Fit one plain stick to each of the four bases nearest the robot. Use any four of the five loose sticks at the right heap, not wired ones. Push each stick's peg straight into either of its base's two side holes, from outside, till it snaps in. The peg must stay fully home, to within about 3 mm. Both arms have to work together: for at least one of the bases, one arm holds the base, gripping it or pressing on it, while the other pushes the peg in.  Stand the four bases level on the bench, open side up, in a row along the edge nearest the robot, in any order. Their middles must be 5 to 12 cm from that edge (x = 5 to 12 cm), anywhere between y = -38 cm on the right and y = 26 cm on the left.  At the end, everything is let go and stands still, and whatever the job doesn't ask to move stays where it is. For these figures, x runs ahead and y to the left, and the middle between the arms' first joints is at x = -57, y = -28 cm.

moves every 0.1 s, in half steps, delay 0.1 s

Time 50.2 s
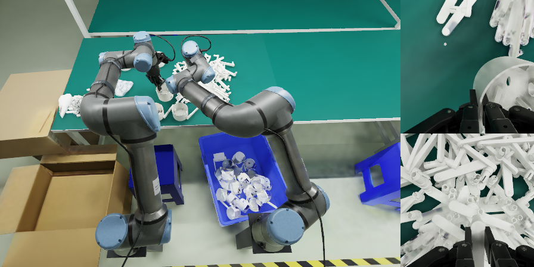C561 R500736472504593537599492511016 L446733453513599489580483443005

R604504403524434504490 L630470456488510484495
R595508391526432503490 L636488453486510484495
R584508386529434501490 L641496452486510484495
R567508373533434500490 L639510452488510484495
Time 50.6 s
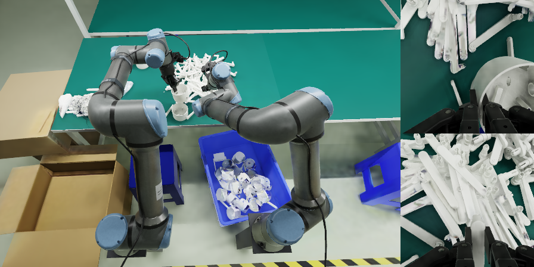C561 R518737452483586548586489550016 L470729444522595479574470440005

R559510369535436499490 L634514453488510484495
R545508377536444497490 L612540459490508485495
R539508390532452496490 L591562468491506487495
R526504424523468498490 L555584481496504493495
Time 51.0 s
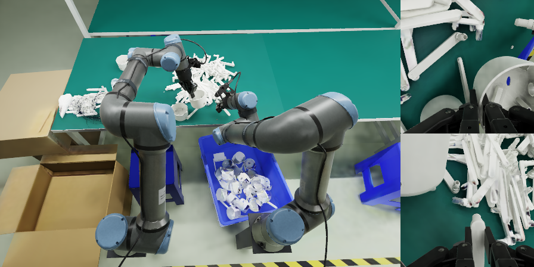C561 R527739429465574557563474573016 L491735437529591472567459438005

R520502447515476498490 L532590490
R506498479508490500490 L509578496
R502498492 L503560497
R497498503 L501530498
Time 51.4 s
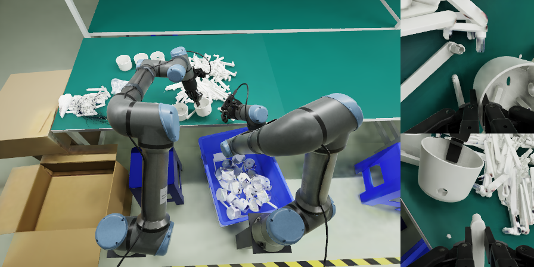C561 R530739422459570558555468577016 L495748436530591471566458438005

L501514498
hold
hold
hold
hold
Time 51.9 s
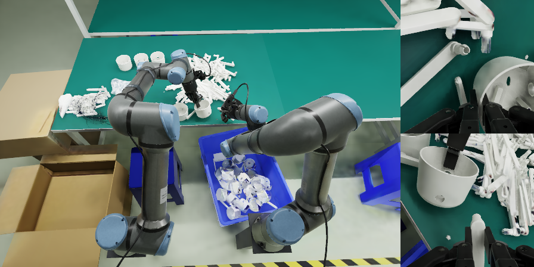C561 R529739423459570558555468577016 L495750435530591471566458438005

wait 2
R499500498504494499490
R495502497511488499490
R488506491524476496490
R485510488533468494490
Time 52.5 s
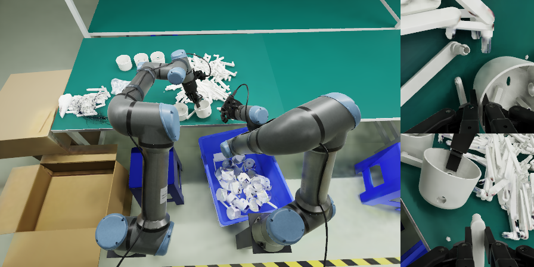C561 R528740422456567560550462578016 L495750435530591471566458438005

R480514482546458491490
R478514482552454491490
R476516481554456491490
R476516481554460491490
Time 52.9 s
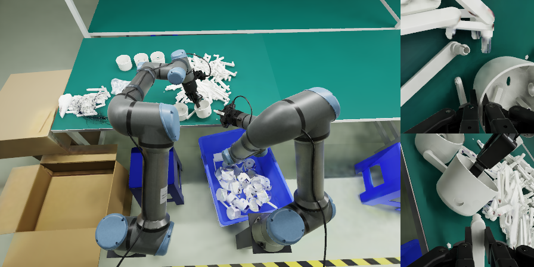C561 R524742419442550564526436573016 L495750435530591471566458438005

R478512488543468493490
R481512493535474495490
R485506502519486497490
R486508505511494499490
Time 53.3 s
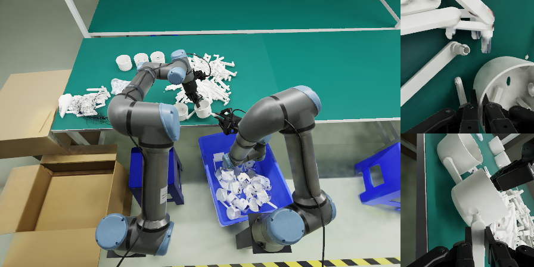C561 R520744418432537564511420559016 L495750435530591471566458438005

R489504510
R489506510
R489506510
R489506510
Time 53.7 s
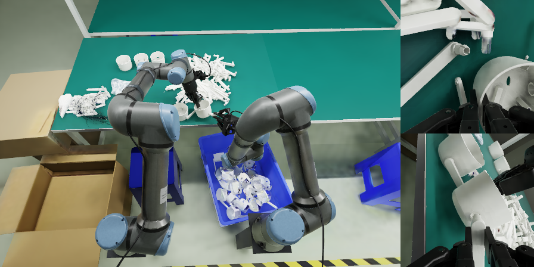C561 R518745419432537564511419558016 L495750435530591471566458438005

R489506511
R491506512
R491506510
R494504509
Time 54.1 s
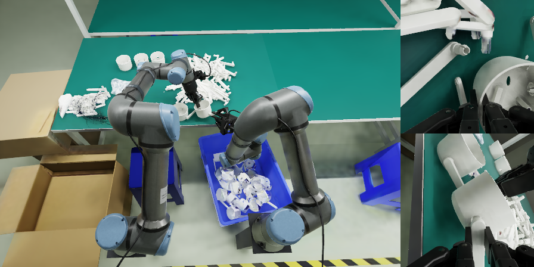C561 R516746421432537564511419558016 L495750435530591471566458438005

R494504507
R497502505
hold
hold
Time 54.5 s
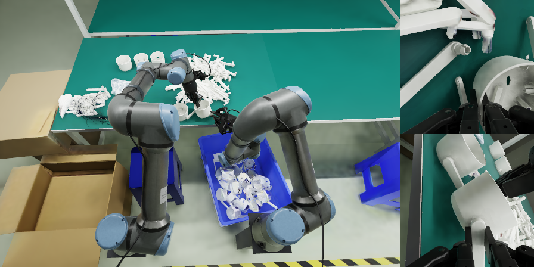C561 R515747422432537564511419558016 L495750436530591471566458438005

hold
hold
R502500501500500500514
R502500501500500500510
R502500501500500500510
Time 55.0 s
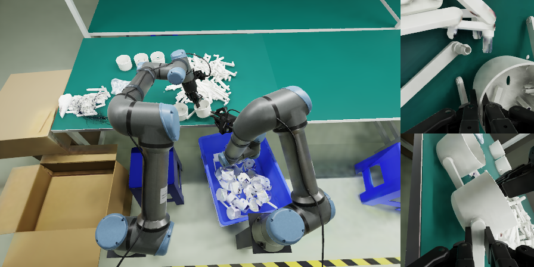C561 R515747422432537564511419558023 L495750435530591471566458438005

hold
R508496494 L502498501
R514492487
R527474474 L500498500505500505495
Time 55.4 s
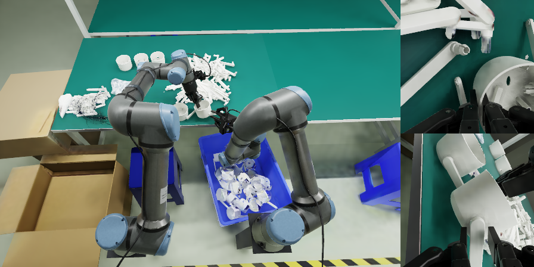C561 R516747421432537564511420558025 L496750435530591471566458438005

R536460466 L500498500508500508495
R541446461 L502498499516500517495
R538444465 L505496497521500522495
R527450474 L505498495526500527495
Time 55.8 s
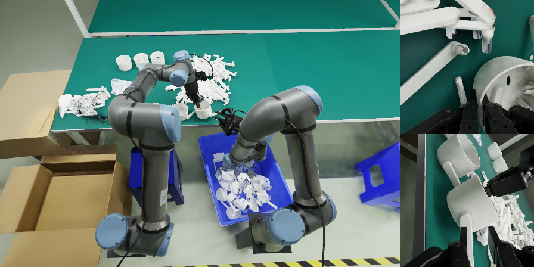C561 R523739415432537564511420558025 L496750435522595478569469435005

R519462482 L505498495526500527495
R509480490 L505500495521500522495
R505490495 L505500497516500517495
L502500499510500509495
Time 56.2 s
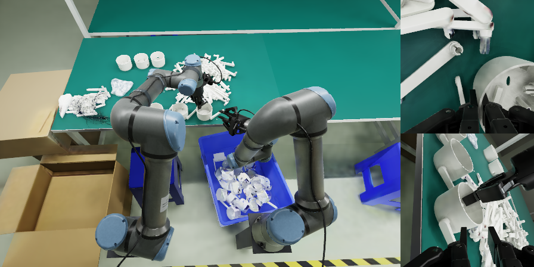C561 R525734413432537564511419558025 L497751434507599491572489432005

L502500501505500505495
hold
hold
hold
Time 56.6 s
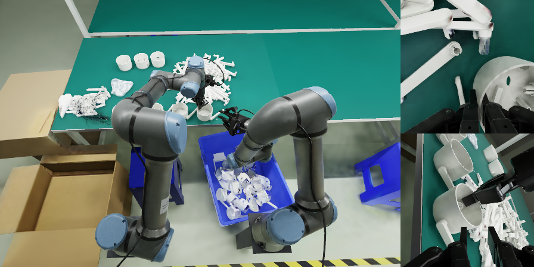C561 R525734413432537564511419558025 L497751434505600493573492432005

hold
hold
L500500500500500500517
L500500500500500500517
L500500500500500500517
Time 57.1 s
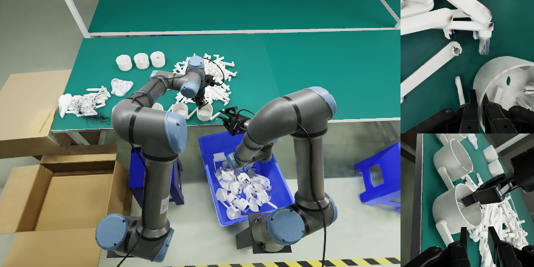C561 R525734413432537564511419558025 L497751434505600493573492432016

L500498500500500500505
L499482502
L499466502
L497432503
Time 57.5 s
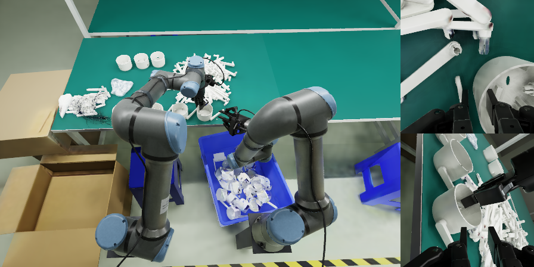C561 R525734413432537564511419558025 L497749434505600493573492432022

L495410503
L495400503
L495406503
L497428503
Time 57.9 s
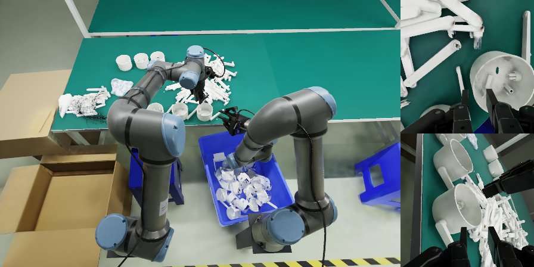C561 R525734413432537564511419558025 L497733434505600493573492432022

L497448503
L498474501
L498486501
L498496501
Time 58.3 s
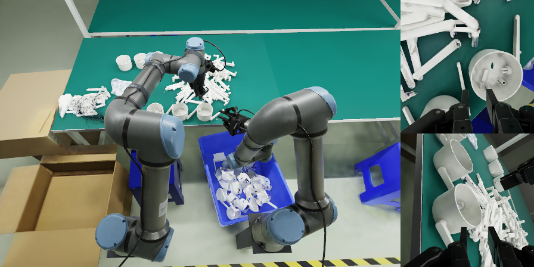C561 R525734413432537564511419558025 L497727434505600493573492432022

L498496501
hold
hold
hold
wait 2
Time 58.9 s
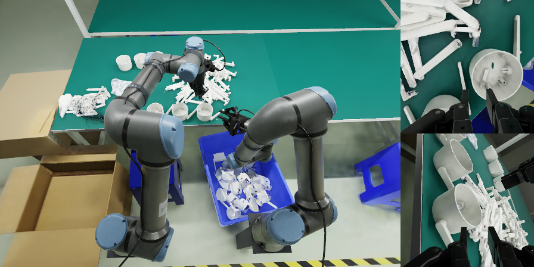C561 R525734413432537564511419558025 L496727435505600493573492432022

hold
hold
hold
hold
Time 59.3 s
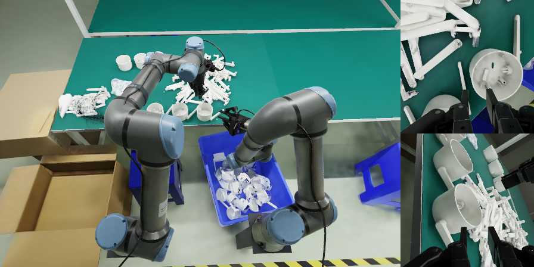C561 R525734413432537564511419558025 L496727435505600493573492432022

hold
hold
hold
hold
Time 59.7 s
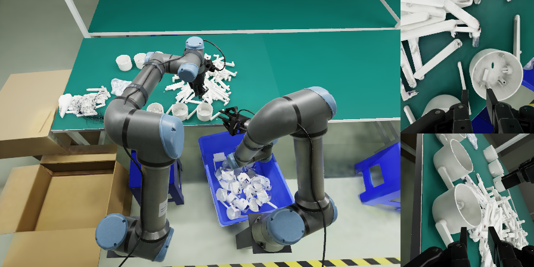C561 R525734413432537564511419558025 L496727435505600493573492432022

hold
hold
hold
hold
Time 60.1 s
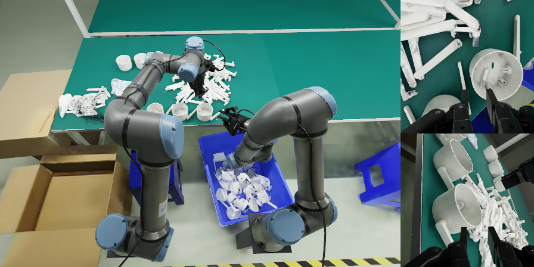C561 R525734413432537564511419558025 L496727435505600493573492432022

done
